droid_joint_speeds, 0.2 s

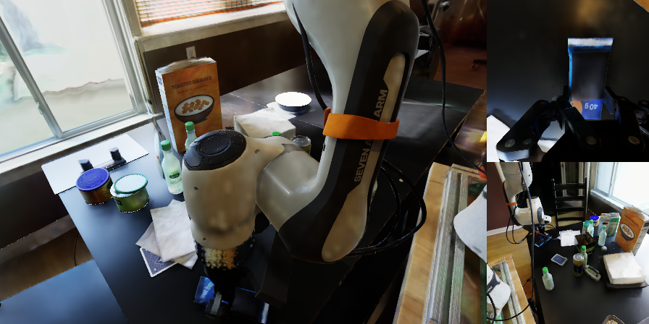R joints 29 37 9 -131 -26 167 44, 374 338 21, 1 0 -100, -33 94 0, 47. Camera 202 507 517, 48 -64 -59, -81 -58 -4

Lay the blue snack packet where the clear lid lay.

[-0.04, -0.06, 0.05, -0.03, -0.01, -0.04, 0.01, 0.43]
